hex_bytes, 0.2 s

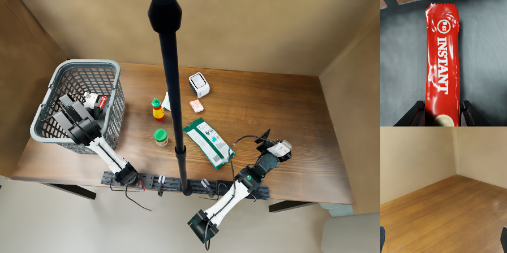R 400 793 361, 60 3 80, 79 18 -59, 102. L -498 947 596, 10 76 64, 97 5 -22, 25. Camera 988, 1 88 47, 100 -2 0

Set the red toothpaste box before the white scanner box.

8008008008008008000008837DE78181381280ECF8
